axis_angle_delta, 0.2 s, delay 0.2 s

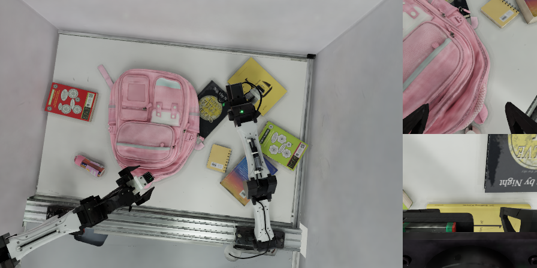R 534 -272 68, 27 -22 -94, 62 79 0, 91. L 209 87 140, 44 -44 -78, -77 -63 -8, 96. Camera 357 -126 1174, 4 1 -100, 10 -99 -1

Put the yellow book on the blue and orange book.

right position: 1.6 -0.3 -3.1; rotation: 0.61 -0.15 0.78 0.9; gripper: 9.1
left position: 0.0 0.0 0.0
